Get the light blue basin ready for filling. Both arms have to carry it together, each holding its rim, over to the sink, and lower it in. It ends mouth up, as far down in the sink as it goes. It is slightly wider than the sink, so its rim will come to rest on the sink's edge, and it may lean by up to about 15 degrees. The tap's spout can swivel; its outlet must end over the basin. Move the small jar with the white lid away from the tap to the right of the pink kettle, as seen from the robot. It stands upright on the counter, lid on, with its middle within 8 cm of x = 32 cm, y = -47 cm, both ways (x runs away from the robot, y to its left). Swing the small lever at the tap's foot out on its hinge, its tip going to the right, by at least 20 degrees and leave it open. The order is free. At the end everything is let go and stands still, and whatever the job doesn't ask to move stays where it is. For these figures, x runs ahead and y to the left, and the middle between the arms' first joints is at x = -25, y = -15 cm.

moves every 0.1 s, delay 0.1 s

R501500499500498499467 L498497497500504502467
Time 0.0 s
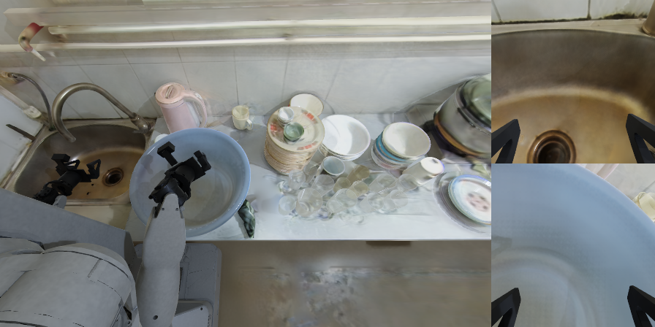C561 R450644333500562579586460531089e428665199 L325677355500537593600503499089e332665195

R503497499501496497467 L495490496501508503467
R505497498501492495480 L490485491501513507480
R507497496501489494500 L485480487502516509500
R508497496501488493500 L487479485503518510500
R507497496501489493500 L488480485504518511500
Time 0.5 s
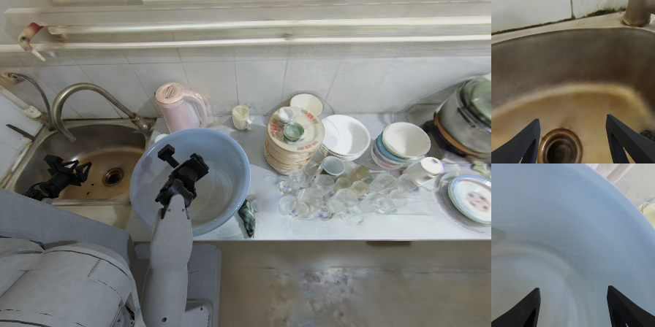C561 R451644332494561579579455542055e436666198 L322673350515538591597510480055e316661192

R507496496501489493500 L492481485505518510500
R507496495500489493500 L493481485506518510500
R508495495501489493500 L495482484507518510500
R508494495501488493500 L497484483509517511500
R508495494501488493500e532495495 L500485483510515511500
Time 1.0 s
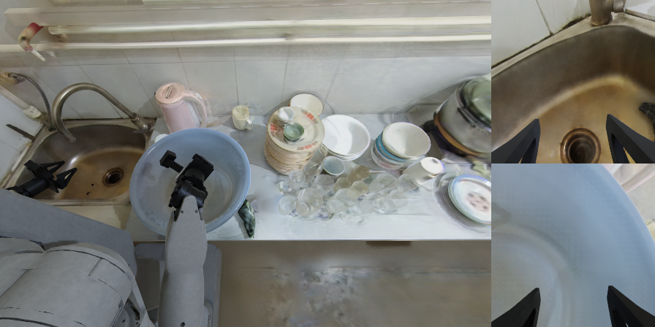C561 R454643330485562577563446556055e450665196 L317666342536534587584529454055e293650186

R508495494501489493500 L502486483510515511500
R509494493501489493500 L504486484511514510500e493487490
R510493492500488494500 L504486485513513511500e500492490
R511492491501488494500 L507487486514511510500
R510492492501489493500 L510489485514510510500
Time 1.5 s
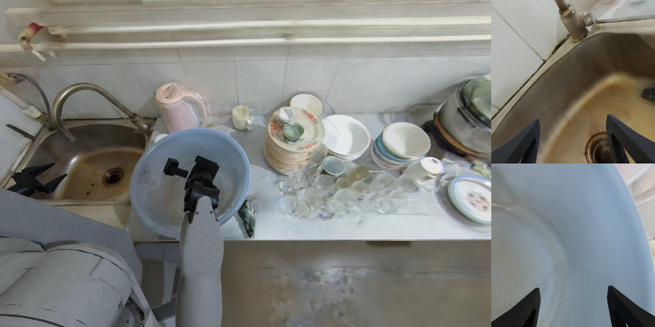C561 R459641326476564573544440567055e463662194 L317660335550526583563554445055e286642181

R511492489501489493500 L512490485515509511500e516501488
R511489487501488494500 L513489486515508512500e525506488
R514486484501488494500 L514489488516506511500
R514484482501488494500 L516489489516506511500
R517481480502490494500 L518491489515505512500
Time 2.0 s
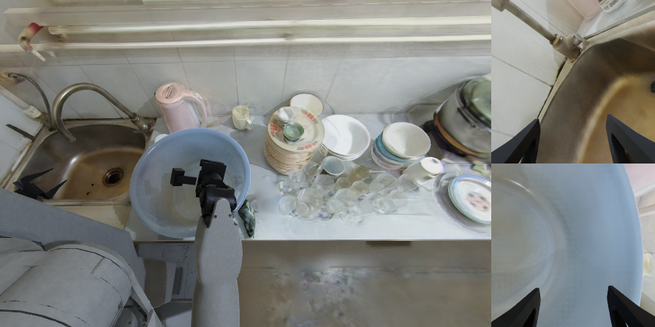C561 R465636320468566568523436573055e474657191 L322657328557518580541579454055e294642175

R517480477502490495500 L521491489515504512500e542512490
R515479475501492496500 L525491489515503512500e552515490
R515479474501494496500 L526491490516502513500e552512490
R507486484501496498500 L519491495511501508500
R507488483501497499500e501489484 L518490496509501508500
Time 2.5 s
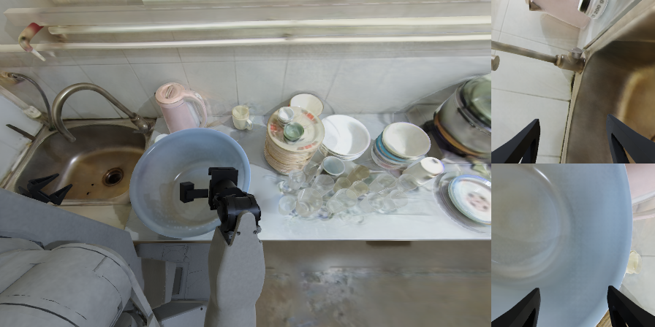C561 R473628309464568564509434575055e480652185 L331657322557514581518594471055e308644170

R509484476501497499500e498487480 L523491494511502512500
R510488481 L518491495509502508500
R505492480501499499500 L523492494508501507500
R506488474502497499500 L527493495510500513500
R507491479 L522493496507501509500e508496494
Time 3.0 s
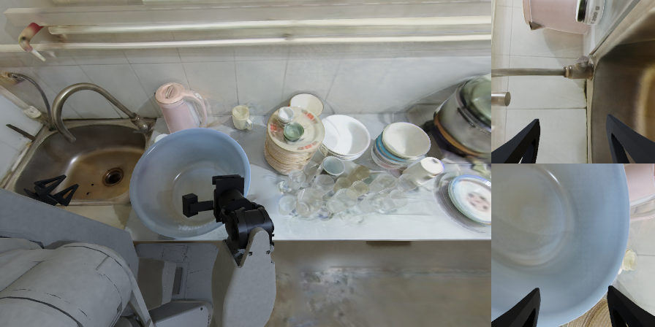C561 R479622299463568563504433574055e479647178 L340655320556512582498599487055e319645167

R503500479499498498500 L525491496506501507500e504496495
R501500474500496497500 L528492497508500513500
R502500477500497497500 L528492496507502510500
R500506482499497496500 L528489497505502507500
R497509485500494495500 L529491500504502511500
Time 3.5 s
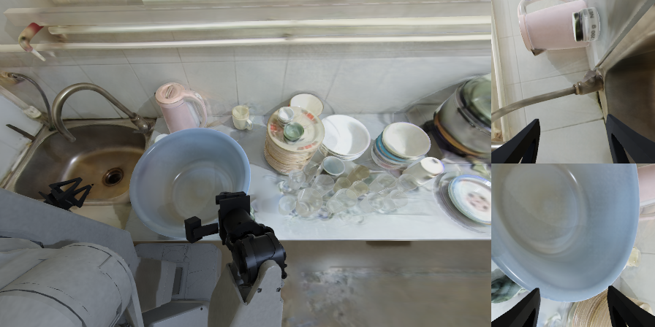C561 R482621288463570561498434575055e472643169 L354653318556513582482598497055e323643164

R496510484500493495500 L539489498504504510500
R497511485500494495500 L537486500504505508500
R496511489500494495500 L535487503502506508500
R496511491500494495500 L536484504502507507500
R496507495500497497500 L524485504503505504500
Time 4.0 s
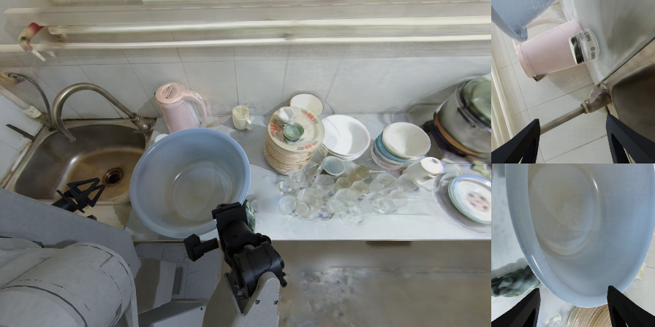C561 R481627281463574556482435573055e464640164 L371651317557521579464593501055e325645167

R497507495500497496500 L524486504500507503500e489515520
R495509495500494495500 L529487504497509503500e488522528
R495510494500494495500 L537481504498512502500
R497507496500496497500 L524482506501508501500
R497506497500496497500e496492492 L518485506500508501500
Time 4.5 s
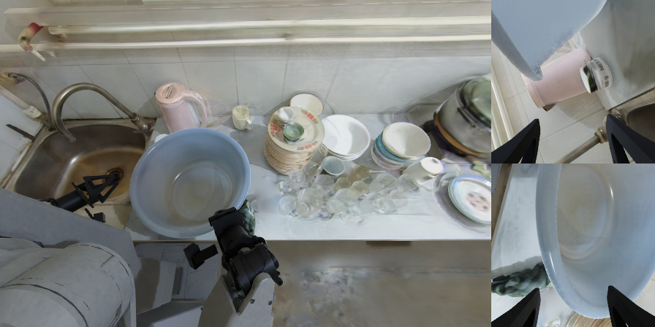C561 R479632279463577553471437572055e460639162 L385647319565528570458591502055e322653177

R496507497500495496500e498491492 L518487504497509501500e487519533
R496507496500496496500 L519486504498509500500e481520537
R497505498501496497500 L514485505500508500500
R496503500501497497500 L510491504499506501500
R498502500e500495496 L507492502500504500500e482507521
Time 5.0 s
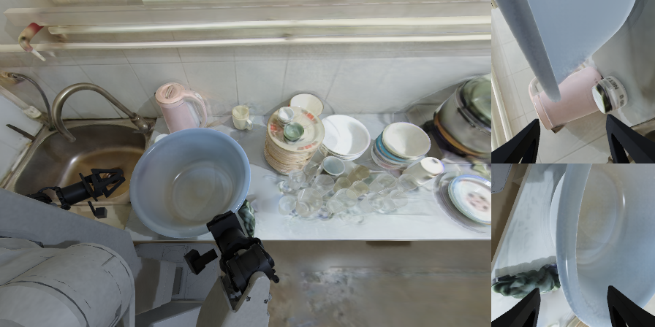C561 R478636277464579549463439570055e459637160 L393644320573532560458591502055e318661190

R498501500501499499500e501494495 L506492502500503500500e475506522
R497501499500498499500 L505495501500504501500
R497502499500497498500 L507494502500505501500
R498502499501497498500 L508493502500505500500e488507523
R498502499501498498500 L509493502500505500500e484506525
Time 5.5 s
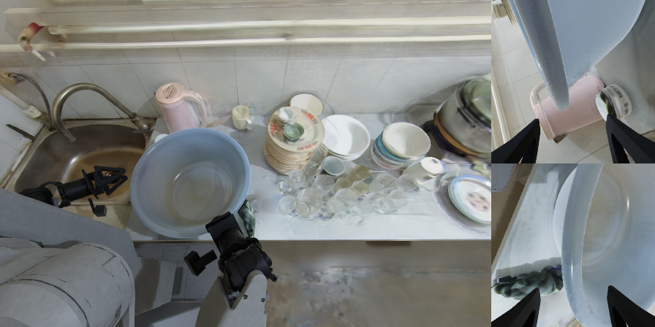C561 R478637277464580548459440569055e459635158 L396642320576534555458591502055e313663197

L504494502500503501500
R498499500e500498498 L500497502
R498498501e502497498 L501496500e495500505
R498498501 L501496500e495500504
L502496499
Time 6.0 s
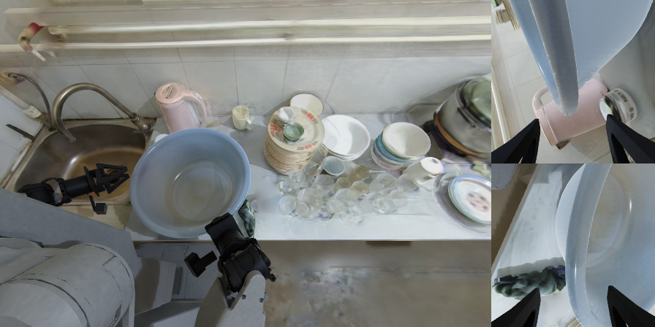C561 R478638276465581548458441569055e458635158 L397641321578535552458591502055e310665203

L501497500
L501497500
L501498500
hold
hold
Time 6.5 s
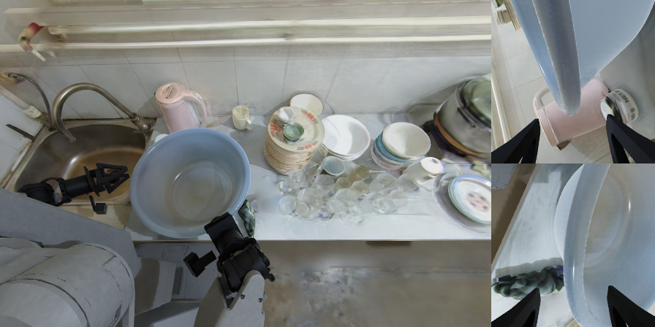C561 R477638276465580548458441568055e458635158 L397641321578535552458591502055e309665204

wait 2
R497507503 L506502504
R495512507 L511504507
R495512508 L512505509
R498508505e499502502 L508504509e500504511
R498507503e502498498 L507503507e497503510
R498507501 L506504506
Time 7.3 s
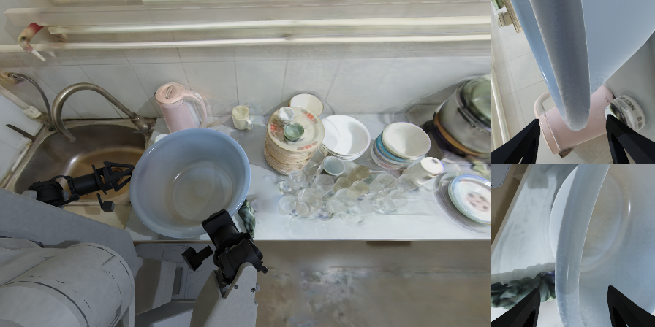C561 R475641280465580549457440567055e456638160 L402642323579534551459591503055e311667208

R499507502 L505504505
R499507504 L505504505
R499507504 L505503506
R499507503e502499500 L505503506
R501505501499500500460e503497498 L503502504500499500460
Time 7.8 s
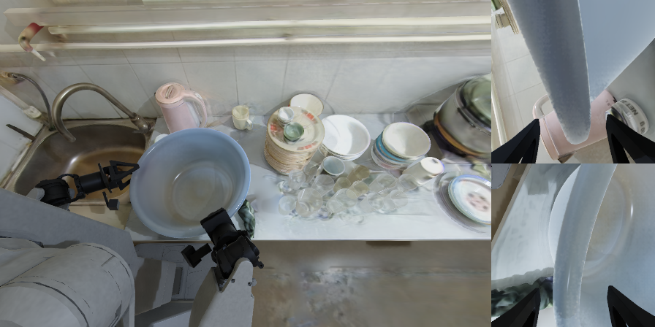C561 R473644281465580549457440567055e455639161 L405643325579535551458591503055e311668210

R501503499499500500460 L501501502500499500460
R502501499499500500460 L500501501500500500460
R501500499500500500479 L500501501500500500479
R501501499500500500484 L500502501500499500488
R501501499500500500484 L500502501500499500488
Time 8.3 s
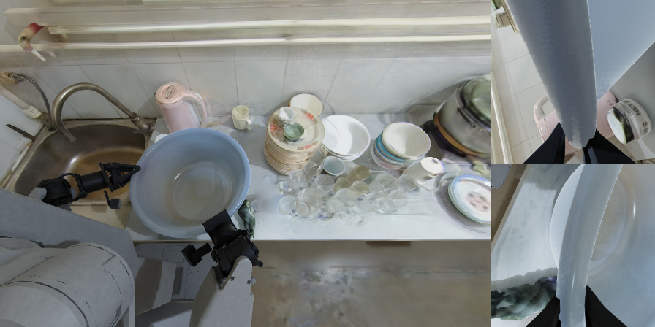C561 R473645282465581548457441568018e456638160 L406643325579534551458591504013e312668211

R501501499500500500484 L500502501499500500488
hold
hold
hold
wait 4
R501493502 L501493502
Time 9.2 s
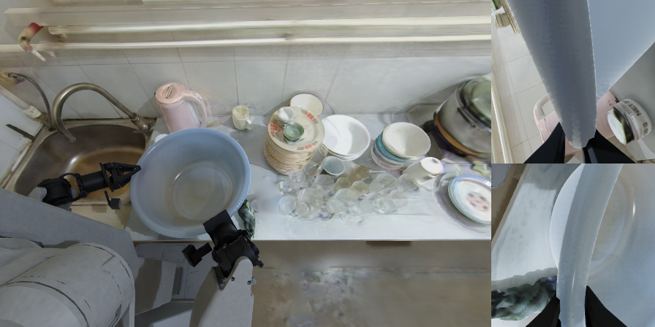C561 R473645282465580548457441568018e457638161 L406643325579534551458591504013e313668212

R502485504 L502486504
R506478514500499498490 L504481514501499499490
R509474523500499496490 L506476522503499497490
R509474531500497494490e571506532 L506478527503498495490
R508474535501496493490e574504539 L504481528503497494490
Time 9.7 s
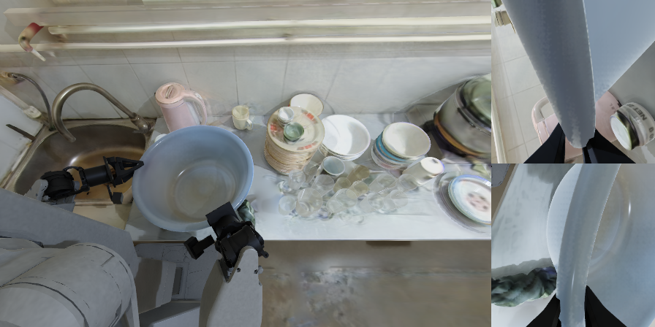C561 R476639286466582547457442570017e470638164 L409641330579535549459591500013e318671217

R508478535500495493490e575499542 L502487525503496494490
R509479536499494492490e577492545 L501490523502495493490e509503511
R500483526498491495490e567486536 L488490504501492496490
R491487516497488497490e557481528 L475488487500489499490
R490491509498491498490e539483517 L478489487501491500490
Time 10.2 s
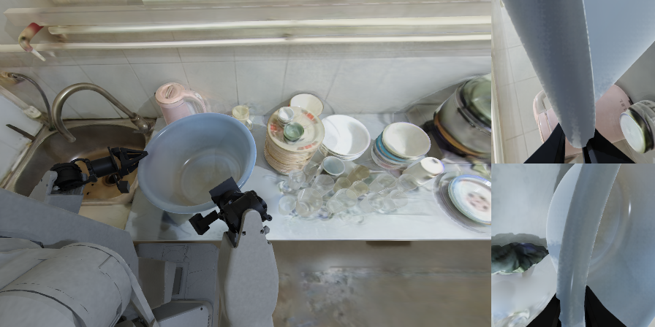C561 R479631298469584544449446567017e495638178 L409639337578530554466594496013e322672221

R489496502498493499490e524487509 L480492486500494500490
R487499498498495501490 L481492486501496501490
R486499497498494501490 L479489485502495501490
R488499497499495500490 L482490487502495501490
R490499498499496500490 L486490490502496501490
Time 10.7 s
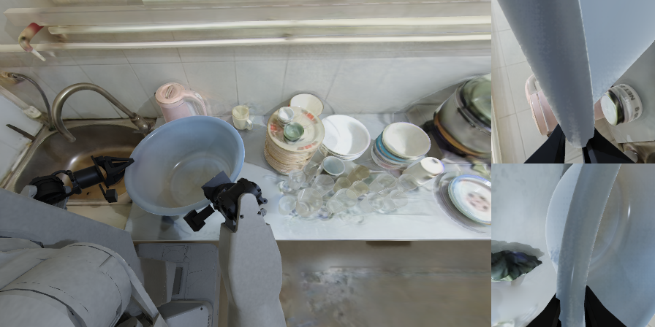C561 R474630298465586537443449564017e505633182 L400639329572534561466593489013e320669208

R491498499 L487490493503497501490
R492498499500497499490 L489490495503498500490
R492498499 L490490495503498500490
R493499499 L490490495503498501490
R493498499500498500490 L490490495503498501490
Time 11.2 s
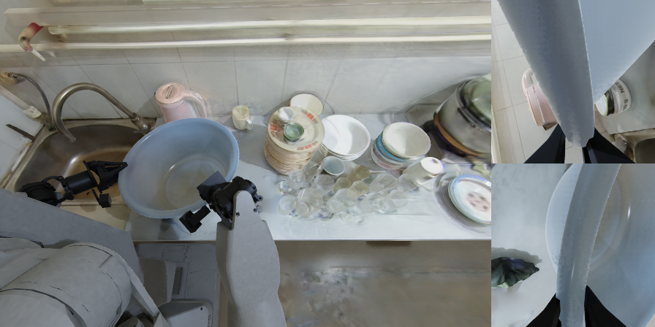C561 R472630298463586535441449562017e507632183 L397639326570535562466593486013e318666203

R493498499 L491490496503498501490
R495499500500498500490 L493490497503498500490
R497499500 L495490499503499500490
R498498500 L496490500503499500490e494499502
R498498501 L497490501503499500490
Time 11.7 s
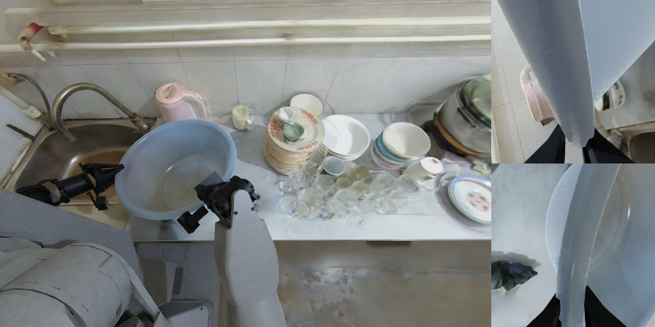C561 R470630297462586534440449562017e507632183 L394639324568536564465593485013e316665199

R498499500 L497490501504500500490
R498498500 L497490502504500501490
R498499500 L498491501503500500490
L499493501
L500495500
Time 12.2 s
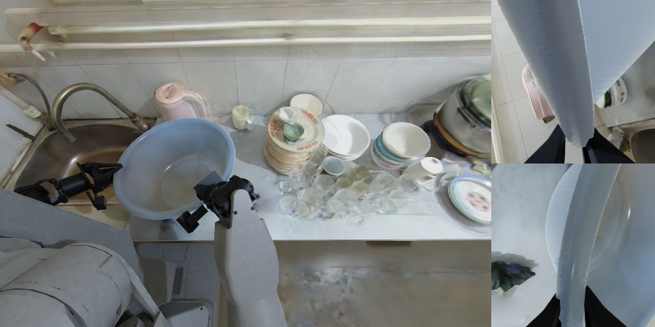C561 R469630298461586534440448561017e508632183 L394638324568535564465593486013e315665200

L500496500
L500497500
L500498500
L501498500
hold
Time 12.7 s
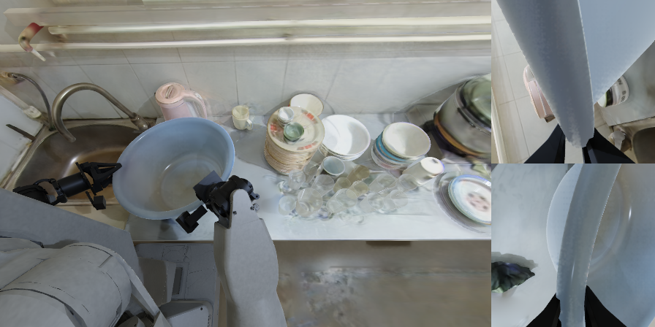C561 R469630297461586534440448561017e508631184 L393637324568535565465593487013e314664199

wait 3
R493501499499498500490 L491500494500498501490
R485501499499496500490 L481499489499496501490
R475502500499495501490 L470499486499494501490
R471502502499494501490 L466501485498494500490
R478501503500496500490 L474502489498495500490
R476501504501496500490 L473502492499496500490
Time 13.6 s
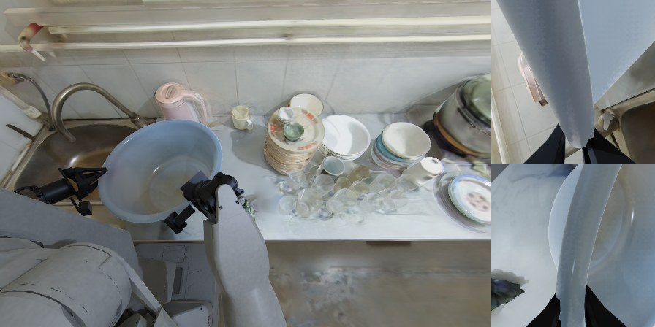C561 R459631297458586529437449558017e512631188 L382636320563537568464592484013e308658190

R471503505502497500490 L468504493500496500490
R479501503 L476503494500497500490
R479501503501497500490e513497516 L477502495500497500490e480481483
R472503504502497500490e516496521 L469504497500497500490e478478482
R478502503 L476503497
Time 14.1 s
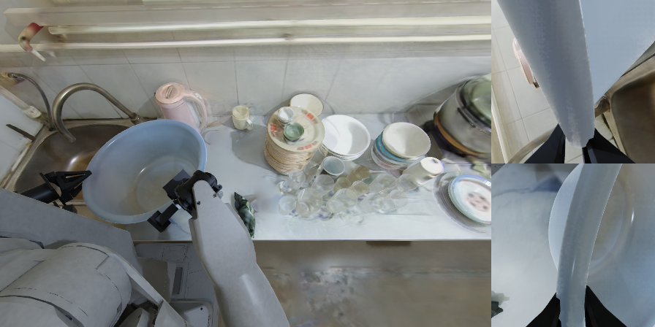C561 R447632299456585529435447554017e517632196 L369637318559536572464592484013e302650181

R481501502 L479504495500498500490
R476504504501498500490 L473505497500497500490
R471503505502497500490 L468504497501497500490
R473501505502497500490 L471505496500497499490
R476501506502498500490e519492537 L474505497500497499490
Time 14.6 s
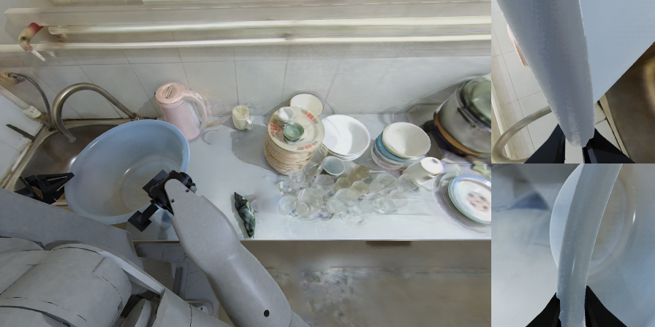C561 R436634300455585528433447552018e522631206 L356637317557535575463592485013e295642174

R479500507502497500490e518492538 L476504497499497499490e512492484
R480500508502497500490 L477504497499497499490e519497486
R480500509502497500490 L478504498499497499490
R480500511502497500490 L478503499499496499490
R480499513502497500490 L477502501499496500490e521503493
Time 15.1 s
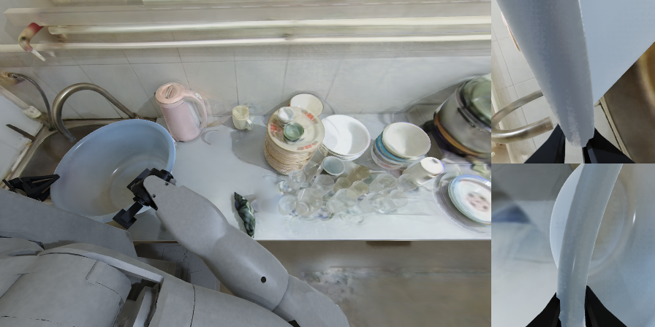C561 R423635302453584527431446548018e528631224 L344638316553534577463592484013e300638167

R478500517502496501490e490518542 L475502502499496500490e526508496
R476502520502495501490e485522545 L473503504499495500490
R471503526502494502490e477528550 L469502507499493501490
R467504530501494502490e471531554 L465501508499492502490e513509504
R464504535501493502490e467531558 L463502510499491502490e517513506
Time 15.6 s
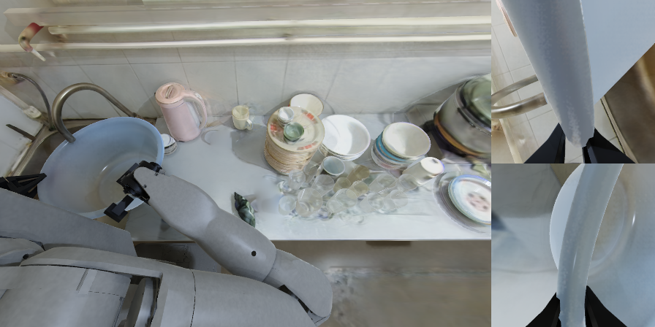C561 R414636306449582525430443544018e524637239 L334636316550535579462591483013e305639166

R461504540502492502490e464530561 L462502512500490502490
R465504536501492502490e469523555 L467504511500490502490
R463504538501491502490e467521556 L465504510499490502490
R462504539501491502490e466518555 L464505509499489501490e512511508
R471502530501493501490e475511543 L473504507499492501490e516512508
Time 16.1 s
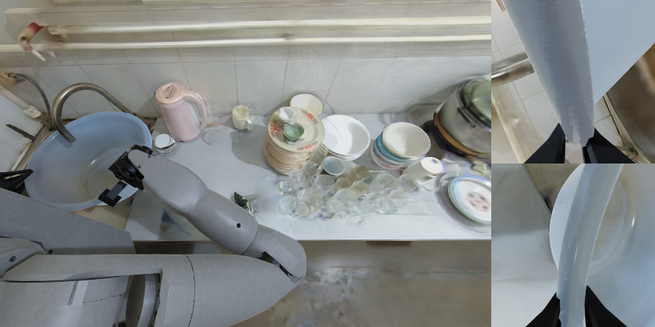C561 R404638316445581522429441538018e516645254 L323636319543536583461590481013e308643169

R472501529501493500490e475508543 L474505506499491499490
R472500530501493500490 L472505504499491499490
R481498520501496500490 L480503502499494499490
R480498520500495499490 L480508502499493498490e514507504
R477500523499494497490e482493542 L478513501498492496490e520509505
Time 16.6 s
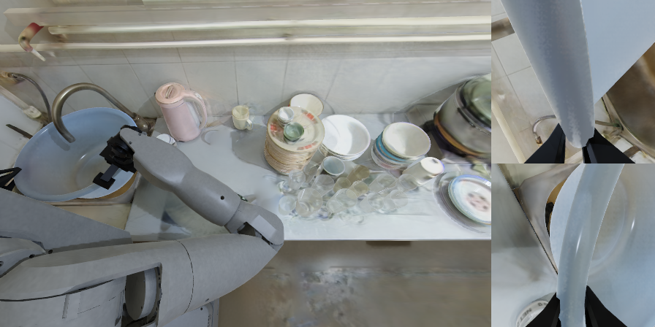C561 R391639328443581515425441529018e503649273 L310637322531536588463590476013e313647171

R480499519500495498490e489489538 L481511501498493497490
R479497522500495497490e486487541 L481511502498493496490
R475497526499493496490 L478514502498492495490
R479499520499495497490 L481513501498493496490e514507506
R478499520499495497490e483486536 L481514501497493495490e516509508
